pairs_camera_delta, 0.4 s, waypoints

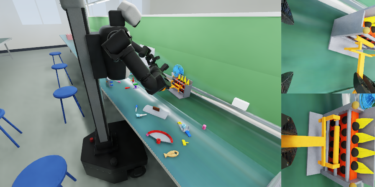R 254 -53 1214, 60 50 62, 43 46 -78, 24. L 196 -169 1417, 39 92 -8, -80 29 -53, 92. Camera 647, 0 -86 -51

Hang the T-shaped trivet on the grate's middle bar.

R: position x=+2 y=+3 z=+0 rotation rx=-0.5 ry=+1.2 rz=+1.9 grip=-12 | L: position x=+0 y=+0 z=+0
